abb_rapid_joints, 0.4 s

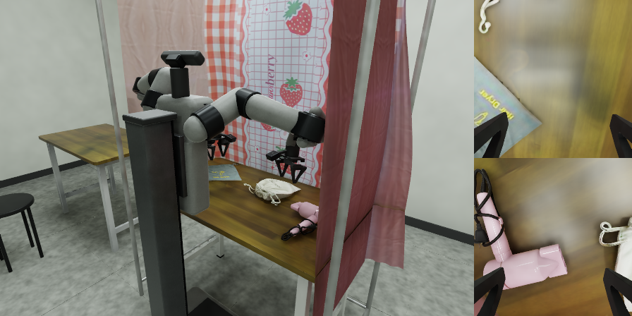R joints -22 82 -26 -130 -17 -31 -86, 321 -237 175, -17 -1 -99, 45 89 -8, 90. L joints -56 70 -69 -135 11 54 -55, 319 158 178, -8 -15 -98, -99 -8 10, 89. Camera -639 -755 651, 73 60 -34, 64 -77 0
T_ROB_R: MoveAbsJ [-21.9,81.9,-26.3,-130.2,-16.6,-31.4,-86.4], vmax, fine, tool0;
T_ROB_R: g_MoveTo 89.5;
T_ROB_L: MoveAbsJ [-55.5,70.4,-68.9,-134.7,10.7,53.9,-55.3], vmax, fine, tool0;
T_ROB_L: g_MoveTo 89.0;

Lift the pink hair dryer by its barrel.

T_ROB_R: MoveAbsJ [-25.0,79.9,-31.6,-123.8,-14.0,-24.4,-86.3], vmax, fine, tool0;
T_ROB_R: g_MoveTo 89.3;
T_ROB_L: MoveAbsJ [-57.2,68.5,-68.3,-130.3,17.7,50.6,-53.5], vmax, fine, tool0;
